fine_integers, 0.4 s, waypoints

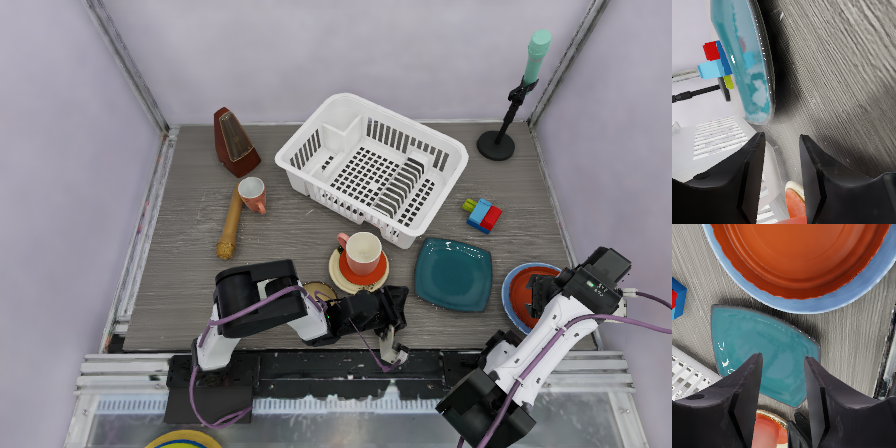R 127 -383 138, 32 -25 -92, -93 11 -35, 33. L 169 -124 34, 30 -85 -44, -19 40 -90, 27. Camera -168 14 966, 50 2 -87, 0 -100 -2
12689,-38329,13754,-19426,22785,-6157,3340,16897,-12426,3354,-4888,24977,-15725,2733

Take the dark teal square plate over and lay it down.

12677,-38317,13742,-19426,22786,-6150,3388,17095,-13194,2398,-5871,24670,-15037,2644
